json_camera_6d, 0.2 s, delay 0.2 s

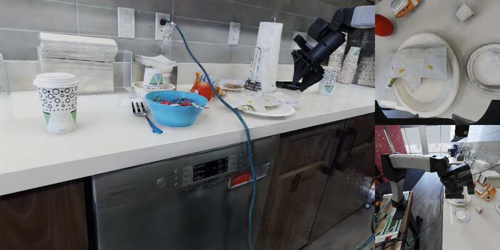R 391 -139 845, -63 67 39, 74 36 57, 51. Camera 234, 8 -93 -35
{"arm": {"position": [0.391, -0.139, 0.845], "rotation": [-0.242, -0.649, 0.721, 0.738, 0.359, 0.571], "gripper": 0.051}}

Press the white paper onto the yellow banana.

{"arm": {"position": [0.391, -0.150, 0.896], "rotation": [-0.135, -0.574, 0.808, 0.512, 0.657, 0.553], "gripper": 0.044}}
